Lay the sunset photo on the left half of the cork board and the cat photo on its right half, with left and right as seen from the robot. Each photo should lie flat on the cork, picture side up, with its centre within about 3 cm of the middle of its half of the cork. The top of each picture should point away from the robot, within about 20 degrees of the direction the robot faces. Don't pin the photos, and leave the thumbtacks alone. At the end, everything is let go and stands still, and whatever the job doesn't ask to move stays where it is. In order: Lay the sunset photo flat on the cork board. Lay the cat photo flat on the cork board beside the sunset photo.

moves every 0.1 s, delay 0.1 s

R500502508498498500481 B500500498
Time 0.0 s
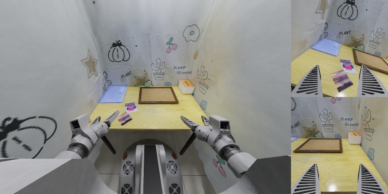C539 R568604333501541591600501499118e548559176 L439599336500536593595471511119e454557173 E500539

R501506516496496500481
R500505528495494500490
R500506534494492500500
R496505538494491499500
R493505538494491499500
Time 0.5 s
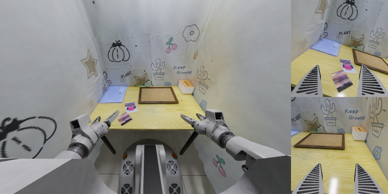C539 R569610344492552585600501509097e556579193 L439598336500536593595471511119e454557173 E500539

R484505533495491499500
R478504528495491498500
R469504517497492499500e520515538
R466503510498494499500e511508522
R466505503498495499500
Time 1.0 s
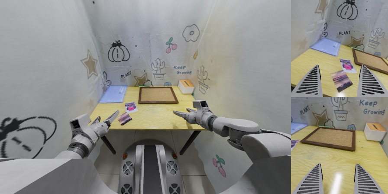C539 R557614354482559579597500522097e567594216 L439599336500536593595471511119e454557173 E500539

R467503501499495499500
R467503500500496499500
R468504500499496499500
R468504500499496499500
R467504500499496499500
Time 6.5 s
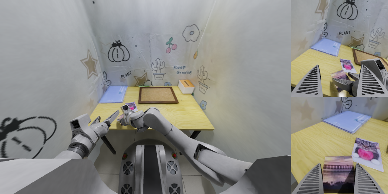C539 R449637359453567557578500563098e551596265 L439599336500536593595471511119e454557173 E500539

R502503502
R501503501
R501502500
R501501499500499500495
R500500499500499500495
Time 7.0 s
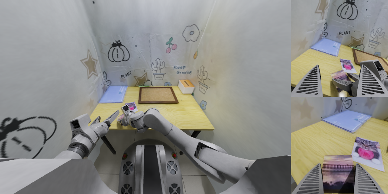C539 R449638359453567558578500563097e552596266 L439599336500536593595471511119e454557173 E500539

R501500499500500500495
R501500500500500500495
R500500499500500500495
hold
R500500499500500500495
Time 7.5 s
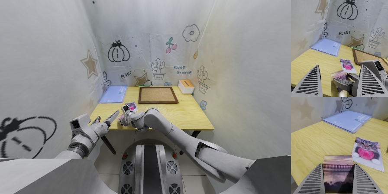C539 R449638360453567558578500563089e553596266 L439599336500536593595471511119e454557173 E500539

R500500499500500500495
R500500499500500500495
R500501499500500500495
R500501499500500500495
R500501500500500500509
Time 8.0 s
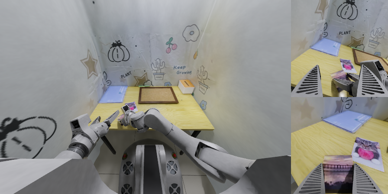C539 R449638359453567558578500563087e553596266 L439599336500536593595471511119e454557173 E500539

R500498500
R500495500
R500489500
R501484501
R500482500
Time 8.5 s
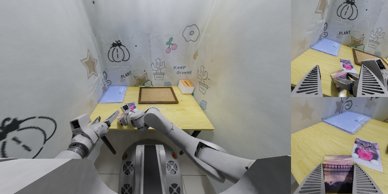C539 R450634359453567558578499563087e552596267 L439599336500536593595471511119e454557173 E500539

R499483500
R499490500
R500496500
hold
hold
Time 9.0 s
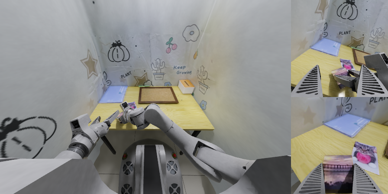C539 R449630359453567558578500563087e549596267 L439599336500536593595471511119e454557173 E500539

hold
R505496507500502500500
R509492513500503500500
R513493520500505500500
R517494526500506500500
R519496529500507500500
R519497530500507500500
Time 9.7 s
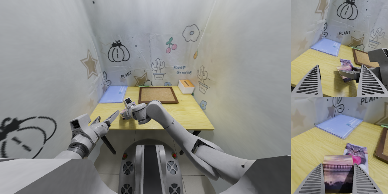C539 R457628369459567561583500556087e548595269 L439599336500536593595471511119e454557173 E500539

R519498530500507500500
R519497531501507500500
R519496531501507500500
R520496533501508500500
R520496533501508500500
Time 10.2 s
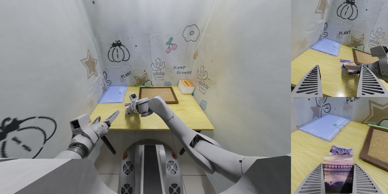C539 R466629383467568565589500546087e547593274 L439599336500536593595471511119e454557173 E500539

R520496533501507500500
R521495533501507500500
R520495533501508500500
R519496532501508501500e491493509
R520495533501508501500
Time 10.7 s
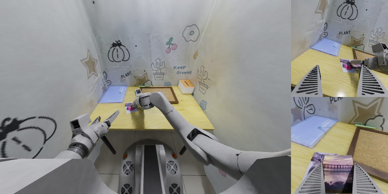C539 R477629398476568569594500534087e545590279 L439599336500536593595471511119e454557173 E500539

R517496531501507501500
R518495532501507500500
R519495532501507500500
R519494532501507500500
R519494533501507500500e489488513
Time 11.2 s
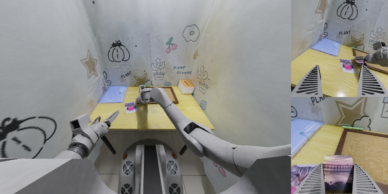C539 R486629412484568571598500522087e542586285 L439599336500536593595471511119e454557173 E500539

R519494533501507500500e488487513
R516495530501507501500
R518495531501507501500
R519494532501507500500
R519493533501507500500
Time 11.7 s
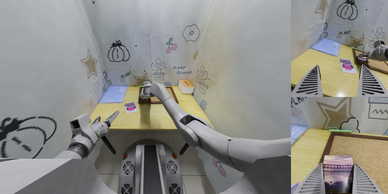C539 R497629426493568573600499510087e538580292 L439599336500536593595471511119e454557173 E500539

R517493531502507500500
R515493527502506500500
R512494522501505501500
R509497518501503500500
R506500514501502500500
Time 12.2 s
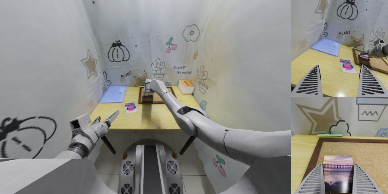C539 R504630437500568573600500500087e536573299 L439599336500536593595471511119e454557173 E500539

R505501511
R503500510501502500500
R503499508
R501499506
R501500505
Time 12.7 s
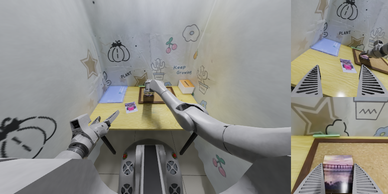C539 R506632440502568573600500498087e535570301 L439599336500536593595471511119e454557173 E500539

R500501504
R500500504
R500500504
R500498503
R500496503
